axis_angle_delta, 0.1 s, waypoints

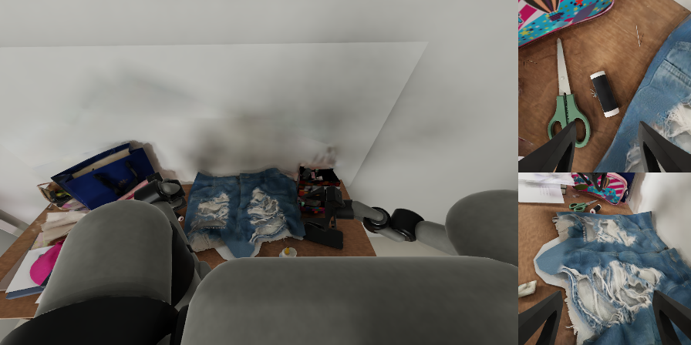R 376 -80 190, 24 92 -32, 96 -17 22, 72. L 437 384 110, 39 30 -87, 59 -80 -1, 50. Base. Camera 62 60 679, 69 0 -72, 0 -100 -1

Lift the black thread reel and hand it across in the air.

right position: 2.1 -0.2 0.9; rotation: 0.44 -0.54 -0.72 5.2; gripper: 7.6
left position: 0.3 -0.2 -2.4; gripper: 4.6
